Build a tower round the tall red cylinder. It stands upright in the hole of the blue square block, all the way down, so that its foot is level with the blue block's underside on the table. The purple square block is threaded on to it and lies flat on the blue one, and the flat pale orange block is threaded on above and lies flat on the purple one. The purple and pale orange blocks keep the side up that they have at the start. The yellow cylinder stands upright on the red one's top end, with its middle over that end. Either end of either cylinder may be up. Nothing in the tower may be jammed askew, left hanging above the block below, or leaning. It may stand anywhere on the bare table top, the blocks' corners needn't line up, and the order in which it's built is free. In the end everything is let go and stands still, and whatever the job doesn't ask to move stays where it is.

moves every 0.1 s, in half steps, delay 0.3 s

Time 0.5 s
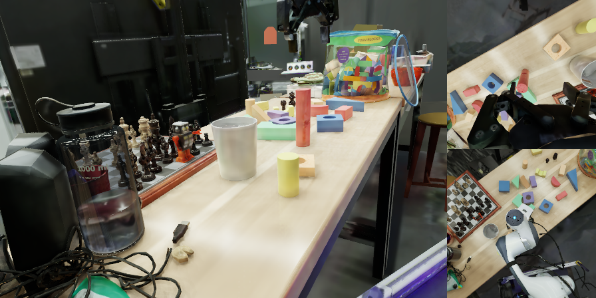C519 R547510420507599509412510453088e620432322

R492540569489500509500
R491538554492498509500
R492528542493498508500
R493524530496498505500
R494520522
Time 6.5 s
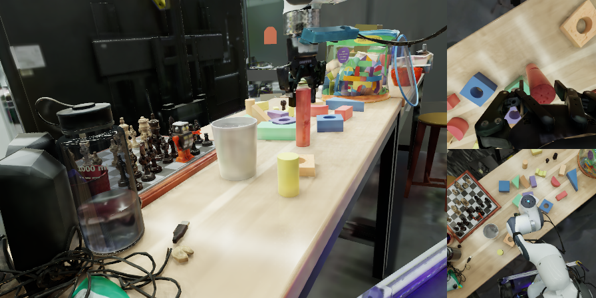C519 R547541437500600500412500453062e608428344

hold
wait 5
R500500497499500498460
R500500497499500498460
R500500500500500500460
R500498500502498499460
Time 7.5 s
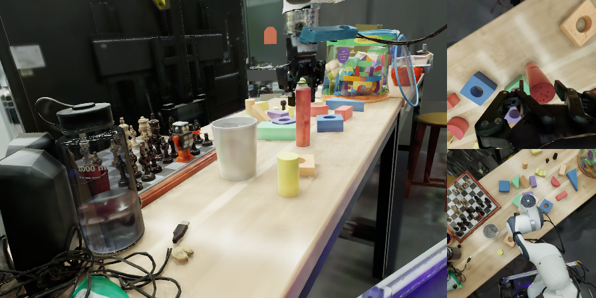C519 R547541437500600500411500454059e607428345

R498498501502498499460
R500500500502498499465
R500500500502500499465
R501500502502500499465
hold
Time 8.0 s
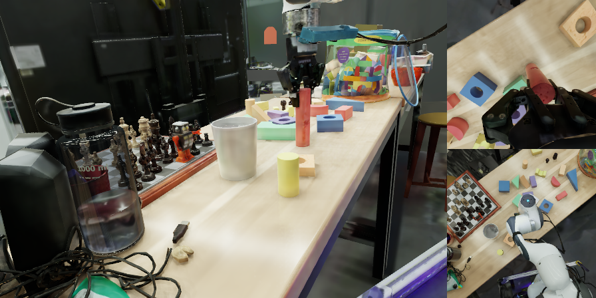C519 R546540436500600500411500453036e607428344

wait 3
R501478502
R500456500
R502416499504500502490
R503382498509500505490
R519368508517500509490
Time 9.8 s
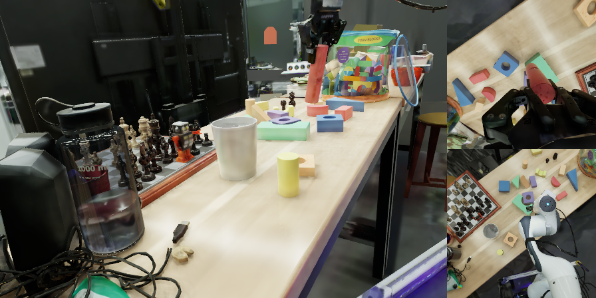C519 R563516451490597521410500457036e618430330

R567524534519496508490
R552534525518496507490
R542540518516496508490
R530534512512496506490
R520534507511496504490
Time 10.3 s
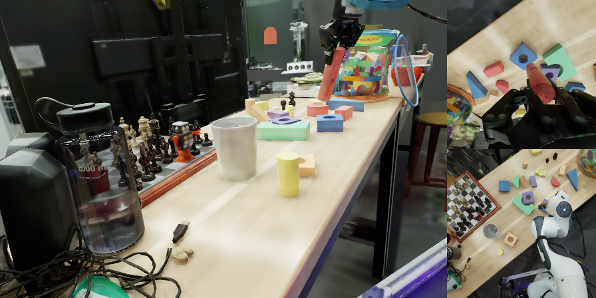C519 R575519460485594531410500457036e620430330

R514532505508496504490
R510532503508496504490
R510530503506496505490
R508528504505496504490
R507526502505496504490
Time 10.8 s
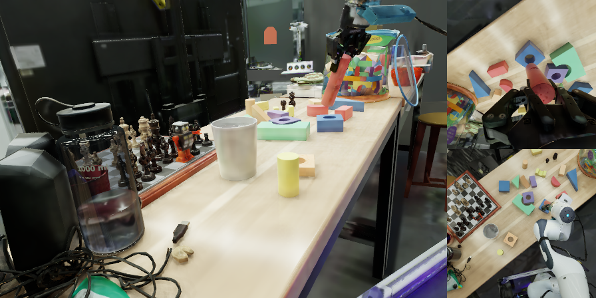C519 R578524461484592535410501457036e621430330

R505526504505496504490
R504522502504496505490
R504518502502496503490
R504512502502496503490
R504508502502496503490
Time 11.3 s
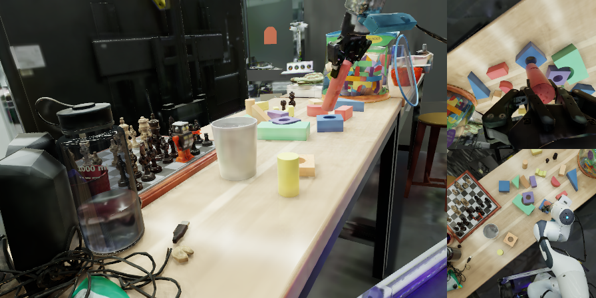C519 R579528461483592536410501456036e620430332

R504506502504496505490
R504506502504496505490
R504506502
R500504500
hold
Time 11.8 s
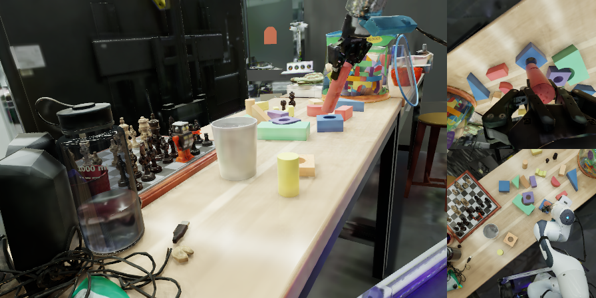C519 R579528462482591537410500456036e620429332

hold
hold
hold
hold
hold
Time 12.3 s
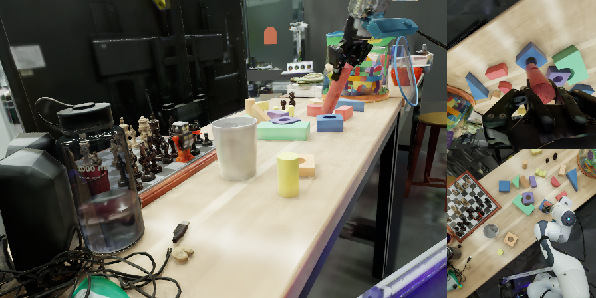C519 R579529462481591537411500455036e620429332

R500506500
R499512498
R500518497
R500522497
R502520496
R504516495
R504512492
R504510492
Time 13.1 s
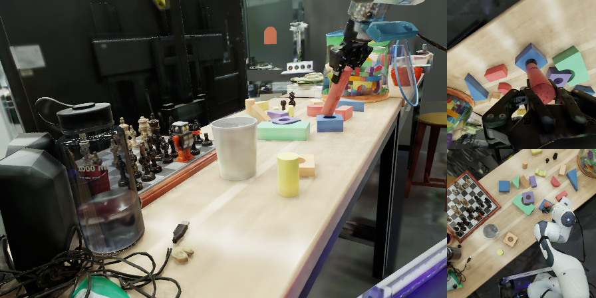C519 R579532461481591537411500455036e620429333

R504508492
R504506489
R502504493498500497490
R502500496494500495490
R498498501487500493490
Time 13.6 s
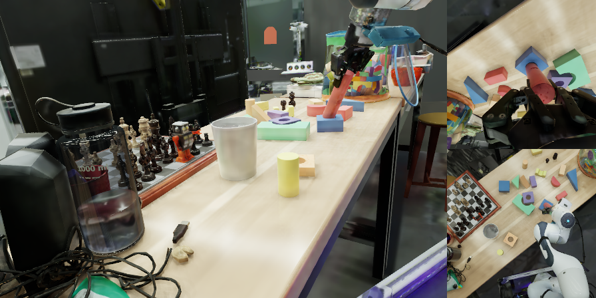C519 R580534460481591537411500455036e620429334

R498496507480500487490
R493494518473500485490
R494496528470502480490
R494500535469504479490
R495504536467506477490
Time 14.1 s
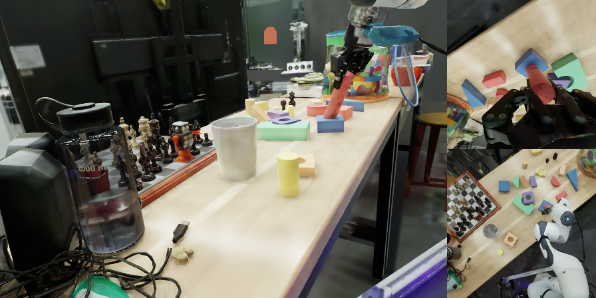C519 R579534459482593531412499453036e619429336

R495510539466506476490
R496514541466506476490
R497518542467506477490
R497522542470506478490
R500522533478506481490
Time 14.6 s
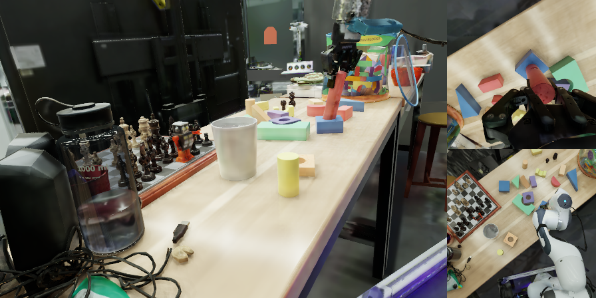C519 R576535463491599513412498452036e613428347

R504522522486506485490
R511514504490506487490
R515504491494506489490
R516494488495506491490
R518492484495506491490
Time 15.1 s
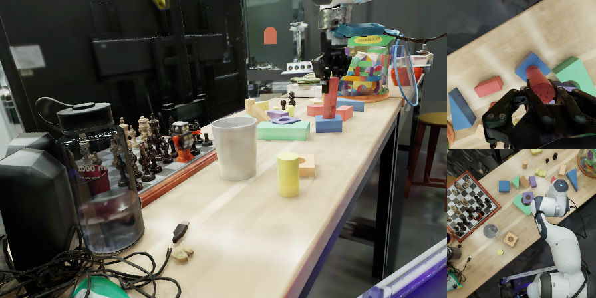C519 R575540467497600502412498452036e607430358

R521492479497506492490
R523492475497506492490
R523492475497506492490
R522494476497506492490
R521496479497506492490
R521500481497506492490
R521500481497506492490
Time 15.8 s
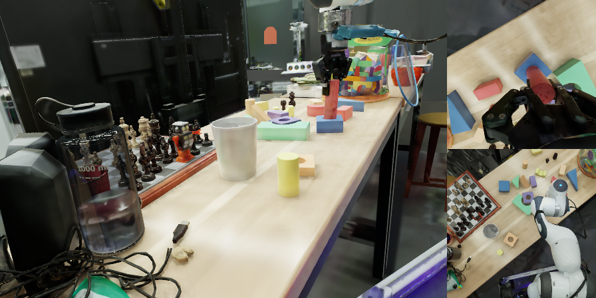C519 R575540466497600501412498452036e607430359

R522498483497506492490
R521498484498506491490
R521498484498506491490
R521498484498506491490
R521498484497506492490
R518498484498506494490
R513498487496504495490
R507500492
R502500496
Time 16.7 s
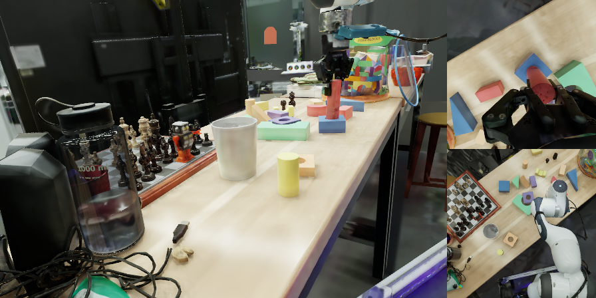C519 R577540465499600500411500454036e607429358

hold
hold
R497498502
R497498502
R497498502
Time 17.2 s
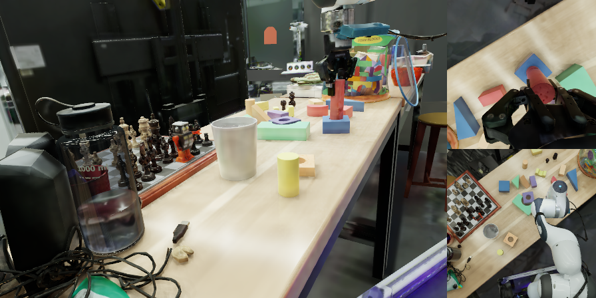C519 R578540463501600499411500455036e608429357

R497498502
R498498504
R498498504
R498498504
R498498504501500502540
R498498504501500502540
R498498504501500502540
R498498504501500502540
R498498504501500502536
R498498504501500502527
R497500502501500502519
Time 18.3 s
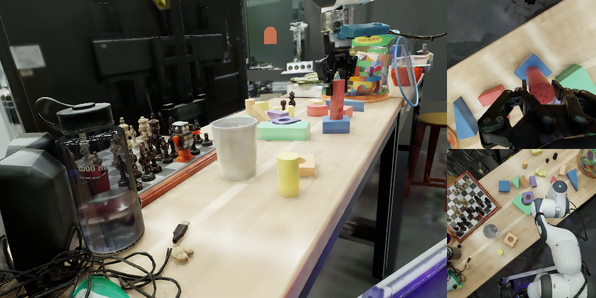C519 R578540463501600499411501455060e608429357

R498500501501500502511
hold
hold
hold
hold
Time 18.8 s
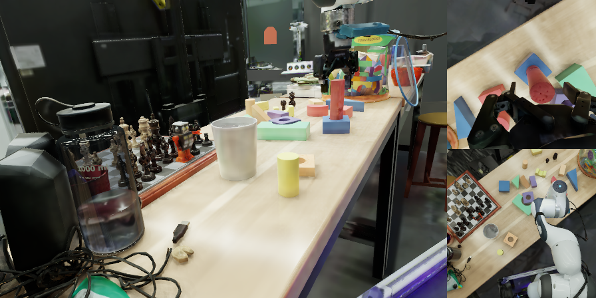C519 R578540464501600499411501455088e608429357

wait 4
R502482499
R502462499
R500444497496510498500
R502434496492520496500
R499430498486536495500
R496434501484546492500
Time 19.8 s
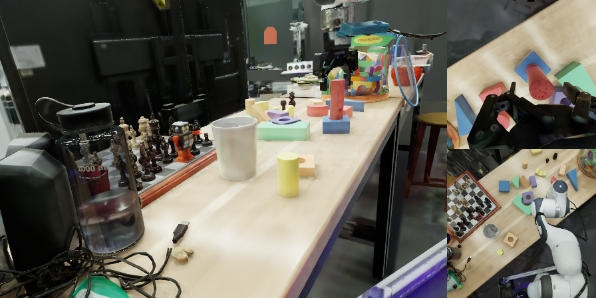C519 R578537464500600501410500456088e608429356

R482446509481552492500
R468460517480554493500
R455484527478554494500
R450506533478554494500
R448522537476554495500
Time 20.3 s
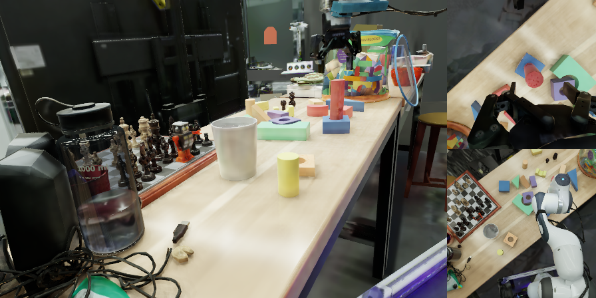C519 R576525464500600494402499480088e608429356

R448530537476556495500
R450532536475556497500
R450530536475556497500
R448528535476554498500
R448528535477554500500
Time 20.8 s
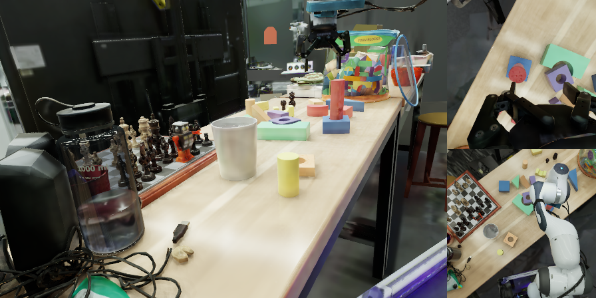C519 R567527468495599484401497514088e603432366

R450528533477554503500
R452530532477554503500
R456534531478554504500
R458538527478554504500
R461544525479554506500
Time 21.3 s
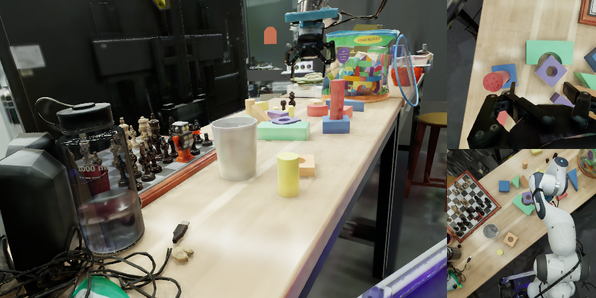C519 R558531473484596476411497546088e599436376

R464550525482554506500
R469556526483556508500
R473562521483556508500
R481566512485556509500
R488566504486552508500
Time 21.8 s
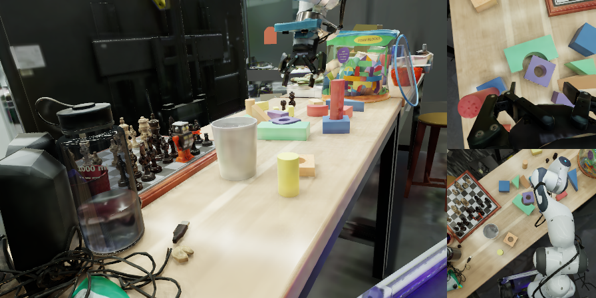C519 R550538477469592474431497573088e597439382

R493552498489538506500
R496544495491526502500
R497538492493516500500
R495536494494510499500
R495534494494508499500
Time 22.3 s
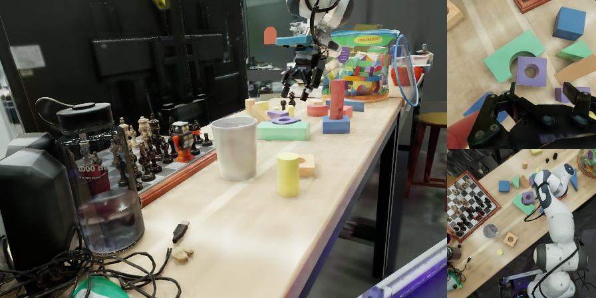C519 R548547480457588480454498589088e597441385

R496534495494506499500
R495528496494506499500
R495528496496504498500
R495530496
R495530494
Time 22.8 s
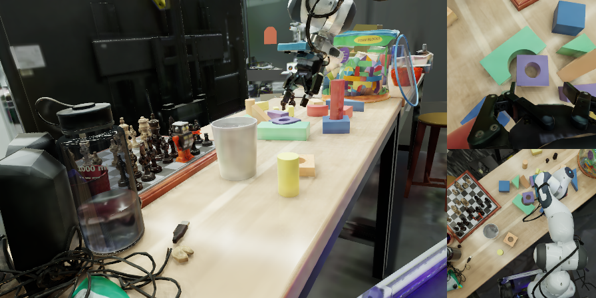C519 R548551480456587481457498590088e597441385

R494526495
R492520493
R491516495
R491514495
R491514495
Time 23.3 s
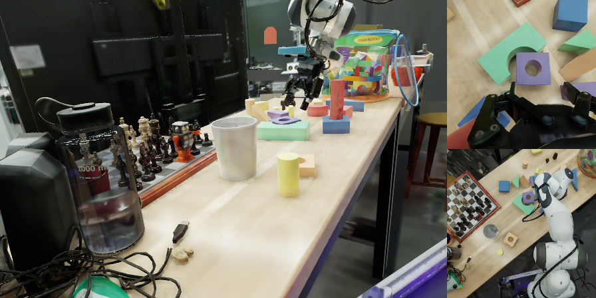C519 R549553480456588481458499591088e596442386

R494512495
R496510498
R499504498
hold
hold
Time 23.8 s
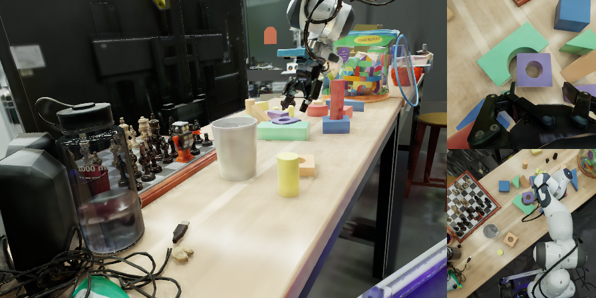C519 R548555479456588480458500591088e596442387

hold
hold
hold
hold
hold
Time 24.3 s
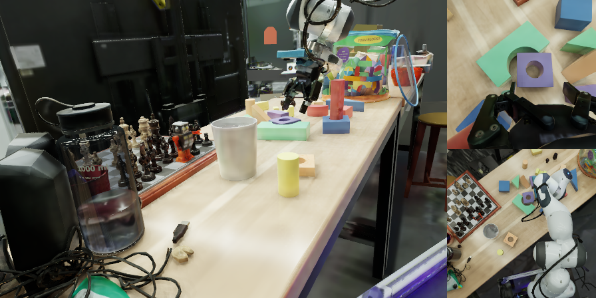C519 R548556479456588480459500591088e596443387

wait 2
R500510500
R500524500500498500500
R499538498
R500550497
R498554497
R496554495
R494548495
R494542495501494502500
R495534494501494502500
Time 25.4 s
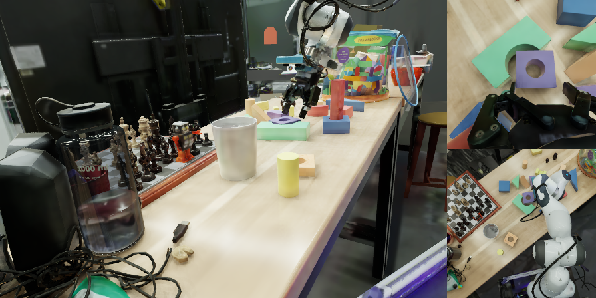C519 R547561479457588480460501592088e595444389

R496526495501494502500
R500518497502494503460
R502514499502494503460
R502512499502494503460
R503512498501496502460
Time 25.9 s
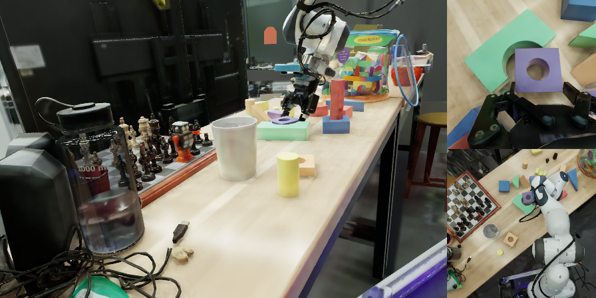C519 R546566478457588479459502591085e594445391

R503512498501496502460
R503512498501496502460
R503510498
R503510498
R503510498
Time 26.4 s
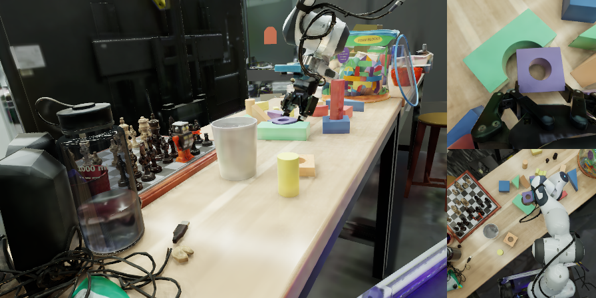C519 R546566478456587479458501591075e594446391

R505512496
R508488497
R511466494
R511424494501494494490
R511382494504488489490
R520350487507480482490
R528336484509478475490
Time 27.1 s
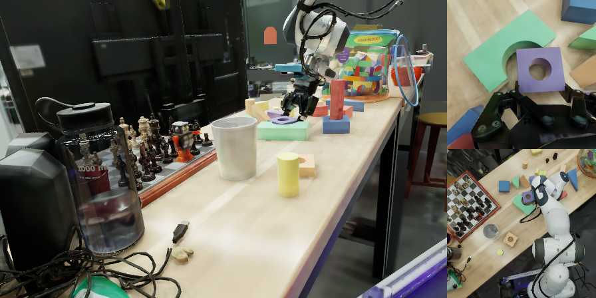C519 R546564479456587480457500590075e594444389

R554346471511476471490
R574362461514474469490
R595382453514474469490
R608394447514476469490
R612402442515474471490
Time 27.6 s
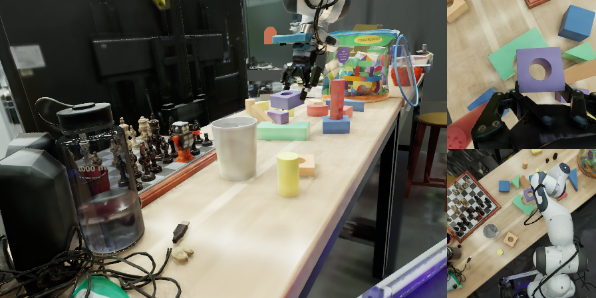C519 R551540478469593481442497582075e598438379

R612406439518472474490
R602416439516474478490
R595426440515478481490
R572458450511484484490
R552486460506490488490
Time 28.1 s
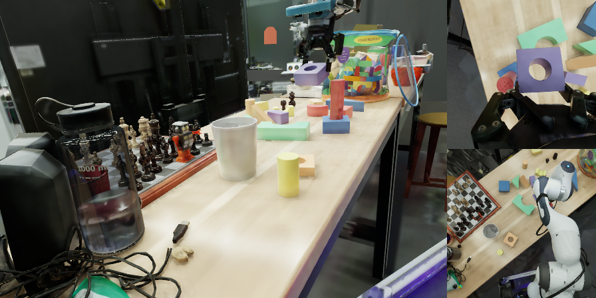C519 R569522472488599489429499570075e604431365

R538504471503494490490
R531512481502496493490
R525510491504496495490
R522508493504498495490
R519506495504500495490
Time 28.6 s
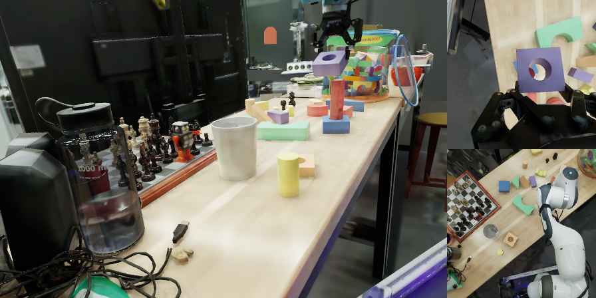C519 R577519466493599492424500565075e609429356

R518502497504500495490
R518498497504500495490
R519494498504500495490
R517492499504500495490
R517490499504500495490
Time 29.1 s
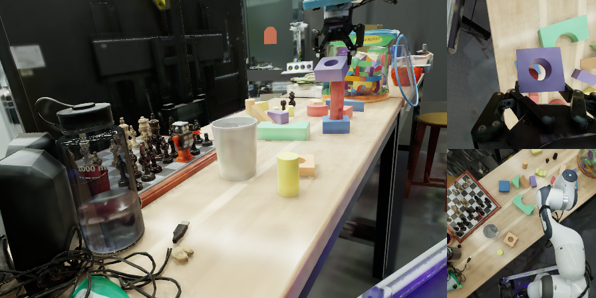C519 R578522466494599492423500564075e609429356

R517490499504500495490
R513490497
R508492497
R502496496
R500498497
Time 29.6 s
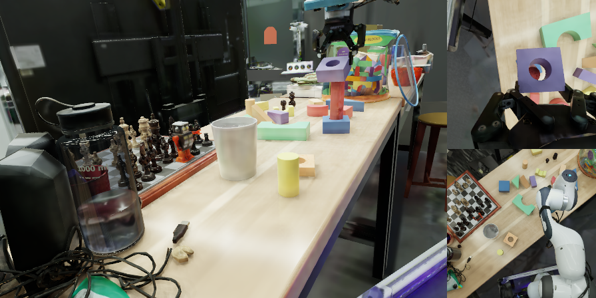C519 R579522466496600493423501564075e609429356

hold
hold
hold
hold
hold
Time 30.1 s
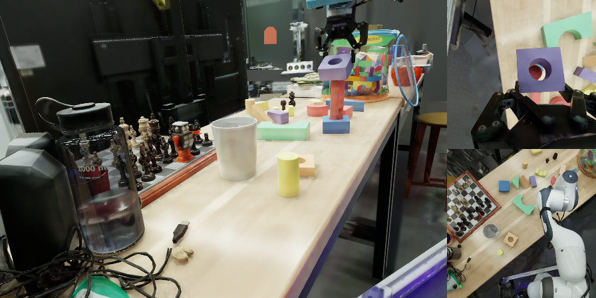C519 R580521466496600494423501564075e609429354

hold
hold
hold
hold
R498506501
R498510501
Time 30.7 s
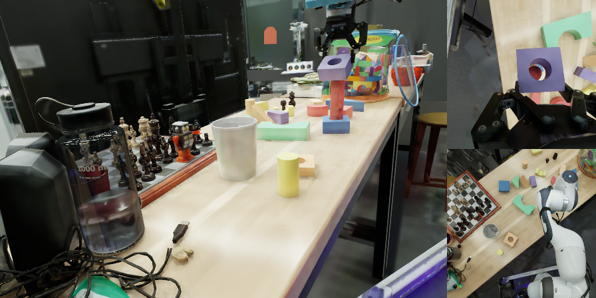C519 R580521465496600494423501564075e609429355

R500516503
R501520504
R503520508
R505518509
R506516511
R507514512
R507514512
R506514511
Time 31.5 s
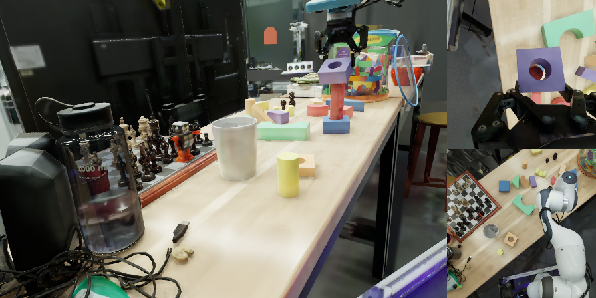C519 R580523466496600494424501565075e609429355

R506512511496498505490
R506512511493498508490
R504512512487498513490
R503512513482496516490
R501508514479496519490
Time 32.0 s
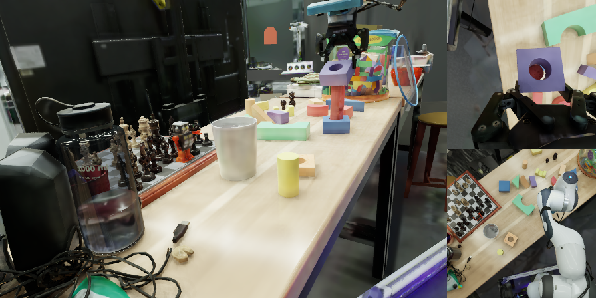C519 R582525467496600494425501566075e609429357

R499506516479494519490
R498506517477494520490
R498506517477494520490
R498506517477494520490
R501508517479494521490
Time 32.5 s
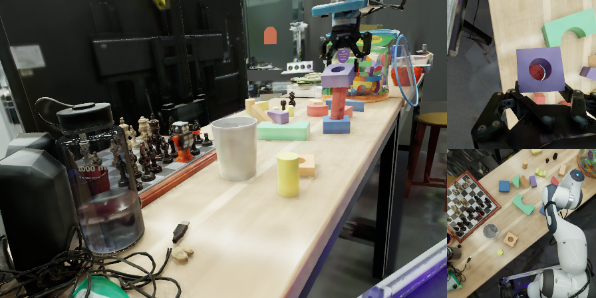C519 R583527467488598485425501566075e608430362

R499508518477496523490
R499510518477496523490
R499510518477496523490
R496512518479494521490
R495512516480494523490
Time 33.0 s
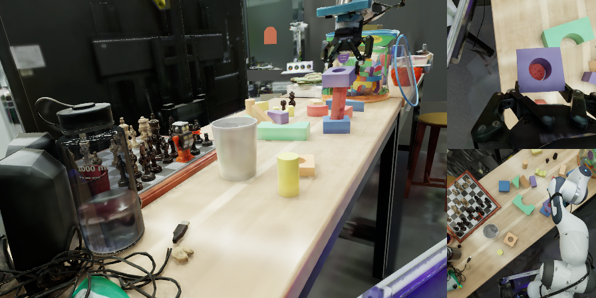C519 R584530468479594473425502566075e606433370

R495512516481494522490
R494506515486494518490
R495502514491496515490
R494496512494496512490
R493492510496496511490
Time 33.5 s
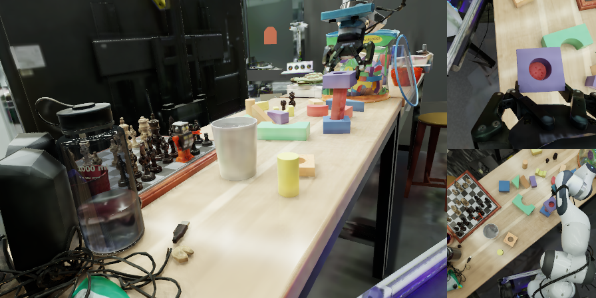C519 R585533469471589463425503566075e605436378

R493490508496496511490
R493492508497496510490
R496494508498496507490
R496498505498498504490
R495500504
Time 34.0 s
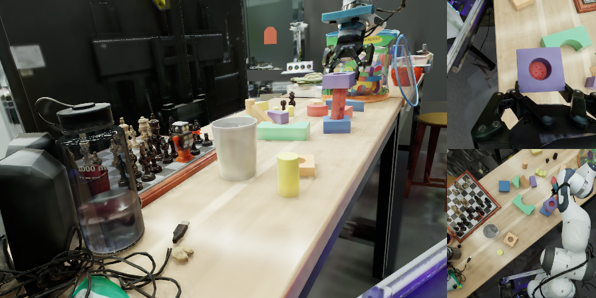C519 R584533469469587462424502565075e605437381

R496500501
hold
hold
hold
hold
